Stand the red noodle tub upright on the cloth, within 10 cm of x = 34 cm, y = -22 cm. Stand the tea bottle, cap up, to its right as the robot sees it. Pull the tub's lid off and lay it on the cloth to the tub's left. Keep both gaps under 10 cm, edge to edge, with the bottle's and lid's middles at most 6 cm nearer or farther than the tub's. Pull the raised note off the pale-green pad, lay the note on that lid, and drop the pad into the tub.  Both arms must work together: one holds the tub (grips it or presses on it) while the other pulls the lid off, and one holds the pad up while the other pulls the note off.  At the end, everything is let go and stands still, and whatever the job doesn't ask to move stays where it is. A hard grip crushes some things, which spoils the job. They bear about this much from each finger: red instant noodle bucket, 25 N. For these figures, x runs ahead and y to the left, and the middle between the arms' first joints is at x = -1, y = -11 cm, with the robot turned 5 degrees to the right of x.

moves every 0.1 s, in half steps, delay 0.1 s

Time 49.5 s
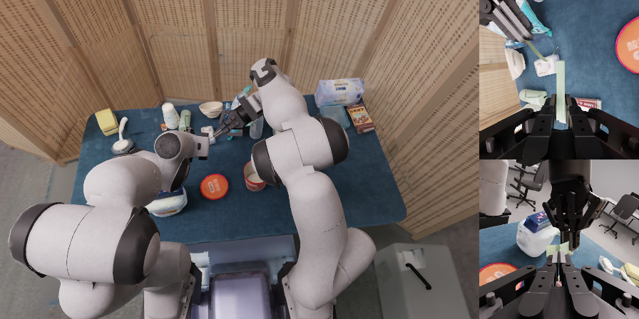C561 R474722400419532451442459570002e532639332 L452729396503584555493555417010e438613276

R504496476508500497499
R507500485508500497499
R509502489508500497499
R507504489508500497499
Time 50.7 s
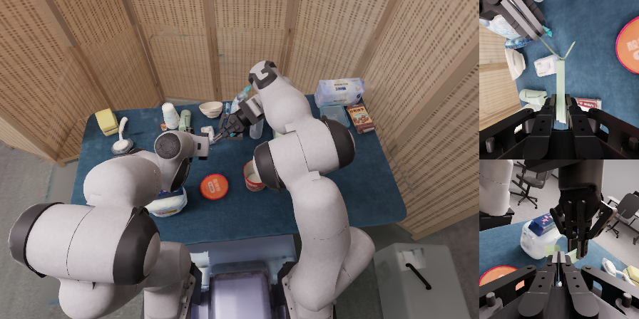C561 R474721396419535452441457569002e532634327 L452729396503584555493555417010e437613276

R498502504
R498502504
R498502504
R498502504
R492508475515494493499 L494504495487500493490
R487514447529488487499 L489510489473498483490
R479520406548480476499 L481516484458498472490
R472518373561476471499 L480518480449498465490
R476532371567474470499 L484518478445498461490
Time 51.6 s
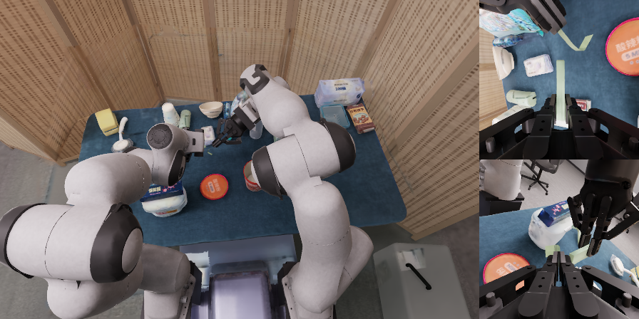C561 R472727391427550454432453557002e532630321 L449731394509590543499543410010e430613277

R483550378571472470499 L488514479446500459490
R498586407571472472499 L494510483449500461490
R508618432571472470499 L495510487455500464490
R514638453569472470499 L498510496464500473490
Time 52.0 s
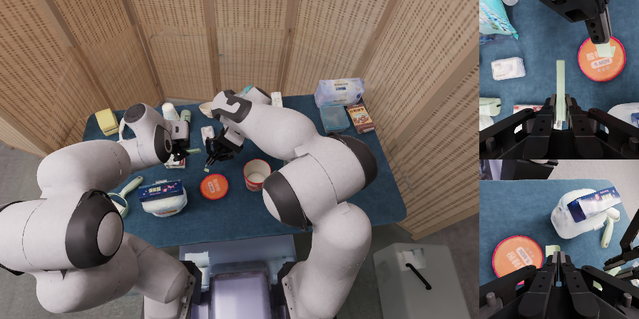C561 R468737378444577469417451527002e534621305 L445734390527595517506515401010e422613280

R515646465567470468499 L502510500474500480490
R512628475555474473499 L510508503485500487490
R507610485544482478499 L514504503493502491490
R505582494527490486499 L516502501497502494490
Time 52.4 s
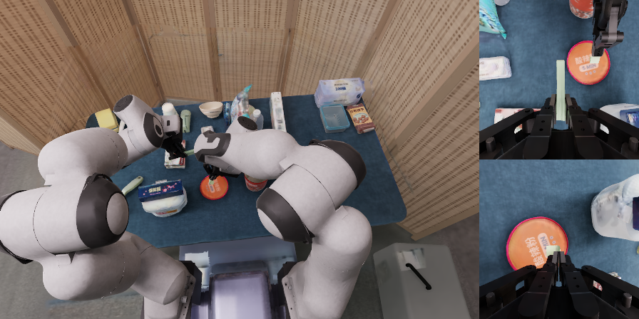C561 R469757372460591490408460499002e530621301 L443736389535594505508502400010e423614286

R504560502515496493499 L516498501499502494490
R503536506 L514496501499502494490
R501516510 L514496499499502494490
R495506510 L510498501
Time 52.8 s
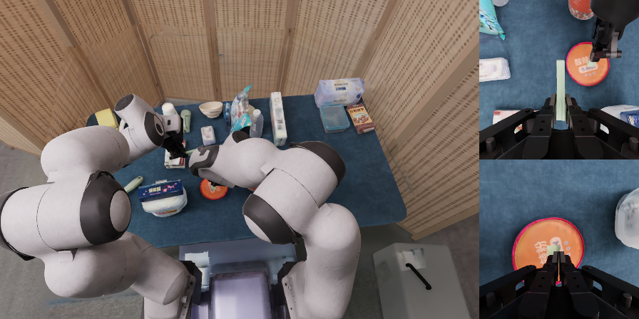C561 R470766371466594497407466491002e524624302 L444736389536593503508501400010e424614287

R493500509 L506500501
R493500507
R493502507
R493502505
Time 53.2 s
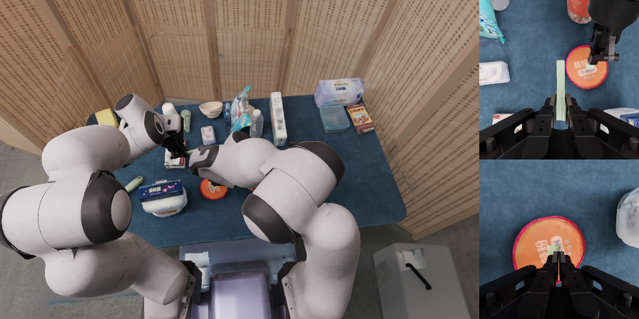C561 R470766371465594497407465492002e523624302 L445736389537593503507500400010e424614288

R496504504
R498504502
R498504502
hold
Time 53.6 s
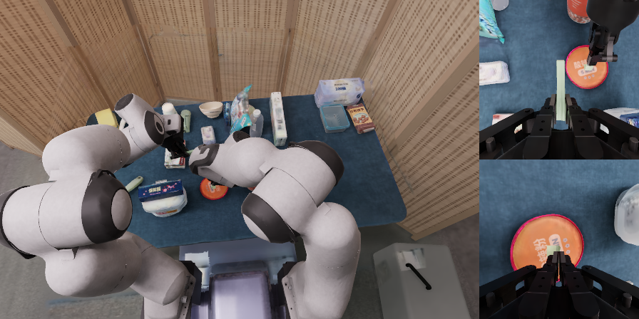C561 R470766372464593498407464493002e523624302 L445736389537593503507500400010e424614288

hold
hold
hold
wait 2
R502498498500500500525
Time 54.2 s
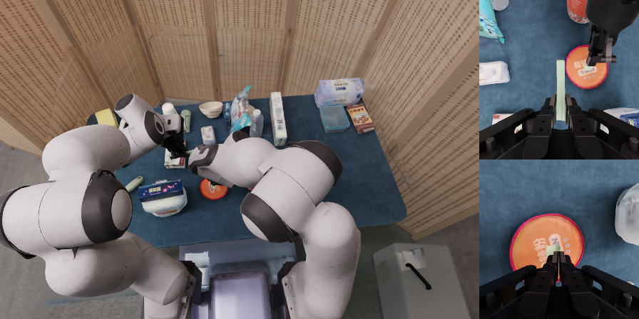C561 R469767372465594498407465492002e523625303 L445736389537593503507500400010e424614288

R502498498498500500525
R502498498498500500522
R500498498498500500513
hold
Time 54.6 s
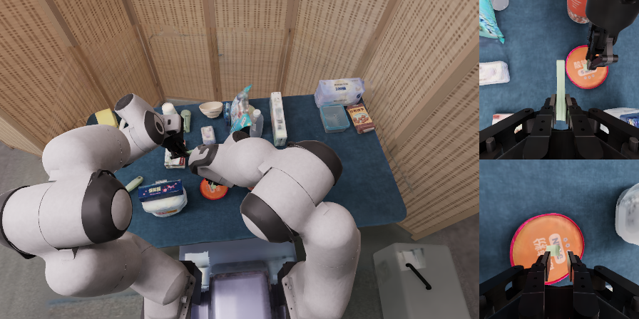C561 R469767372465594498407465492025e523625303 L445736389537593503507500400010e424614288

hold
hold
hold
hold
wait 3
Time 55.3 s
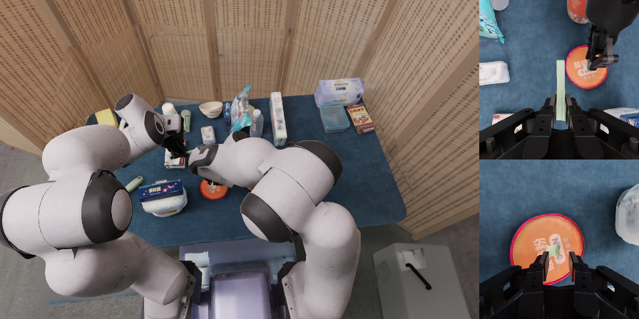C561 R469767372465594497407465492026e523625303 L445736389537593503507500400010e424614288

hold
hold
R514466501
R526434502
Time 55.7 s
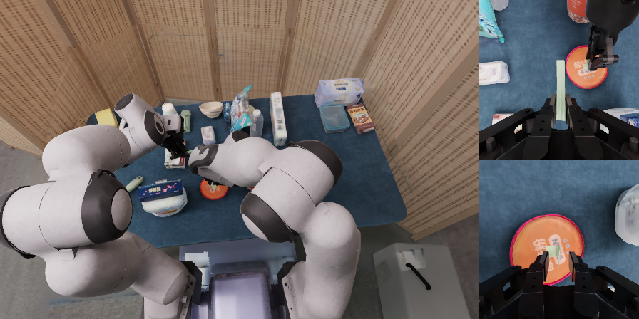C561 R470766372465594497407465492026e524624302 L445736389537593503507500400010e424614288

R540392502
R551360493
R558338481499502506500
R561328473499502508500
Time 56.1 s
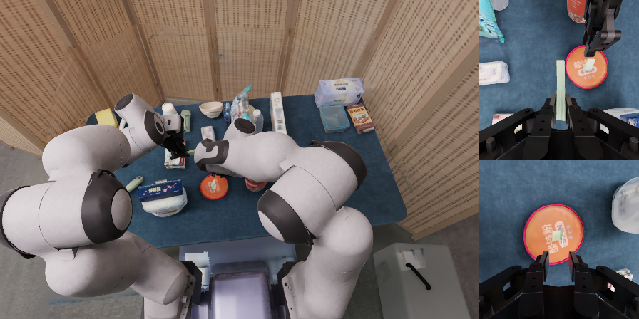C561 R475753377468595498406468492026e534620299 L445736389537593503507500400010e424614288

R569330468499500510500 L535502493
R577334469499500510500 L570504486500500502490
R601354473499500508500 L619508477500498504490
R617370477499500508500 L653512470501498506490
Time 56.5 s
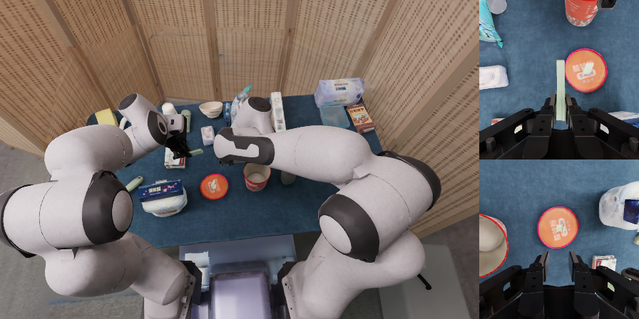C561 R486729377468595497406467492026e559614289 L450736389537593502506499400010e425614288

R635398478501500506500 L672516466503496506490
R642418481501500506500e594520396 L674516464503494506490
R648440482e571522400 L668522467503494506490
R652456484503496506500 L661530471503494506490
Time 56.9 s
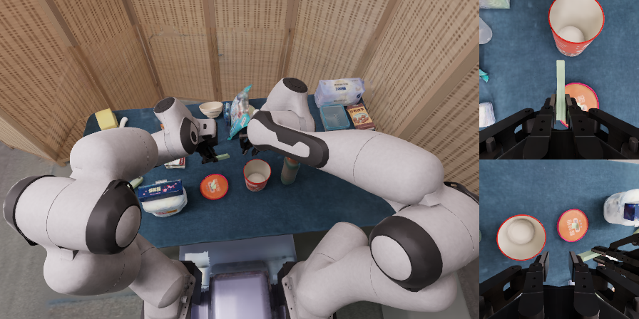C561 R508713377466594497406466495026e577615276 L476736383535594500505499400010e430613288

R652466486504494504500 L651544478503494508490
R650470488504492504500 L646554485503494508490
R644472489504492504500 L619550499503494506490
R639470495506492505500 L594546507503494506490
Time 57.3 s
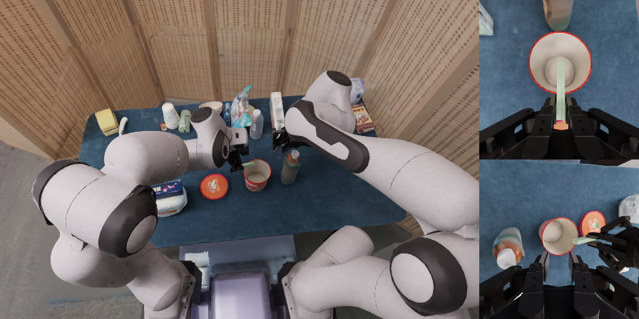C561 R535708376466594497406466497026e584618265 L500741377533595500505499400010e438614292

R611472498506492505500 L553532515504494504490
R584474502506492505500e500504480 L526520520504492502490
R542482502504490504500e493500491 L508508521504492500490
R512490503504490502500 L502502518504494500490
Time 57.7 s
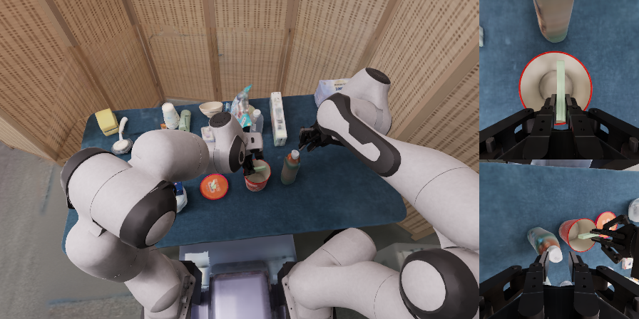C561 R554704375465594497406465497026e587621259 L509746376531595500505498400010e445616297

R493496505504490502500 L503500514504494500490
R487498505504490502500 L501500514504494500490
R487498505504490502500 L501502510504496500490
R487498505504490502500 L499504506
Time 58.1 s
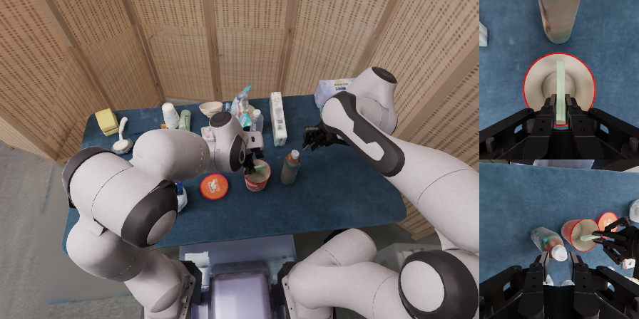C561 R556703375465594498406465496026e586621259 L509745378531595501507499400010e445616297

R487498505502494502500 L500504504
R487498505
R489498505
R493498505
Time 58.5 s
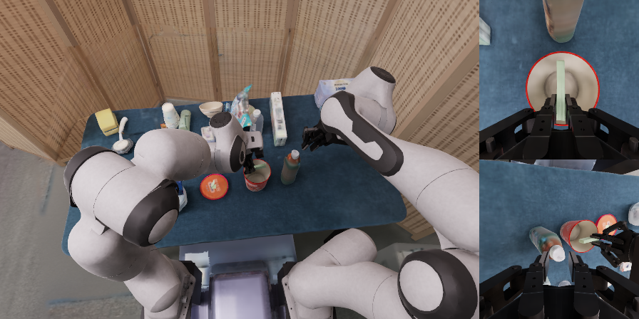C561 R555703375465594497407465493026e586620259 L509746378530595502508500400010e445616298

R497498506
hold
hold
hold
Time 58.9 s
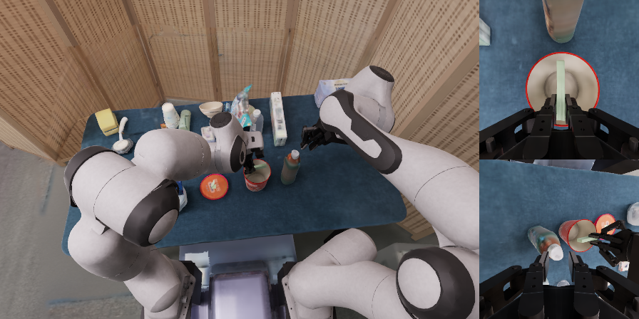C561 R554703375465593497407464493026e585620260 L509746378530595502507500400010e446616298

hold
hold
L500500500500500500524
L500500500500500500524
L500500500500500500524
